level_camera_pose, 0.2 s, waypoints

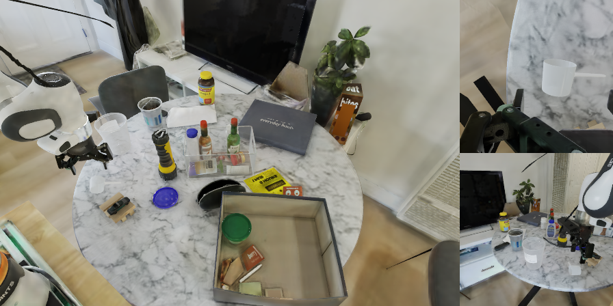R -445 644 554, -12 99 5, 93 9 36, 88. Camera 743, 1 71 71, 100 -2 0
R389661388488599505593509536088

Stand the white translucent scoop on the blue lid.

R387666392499600495596503529088
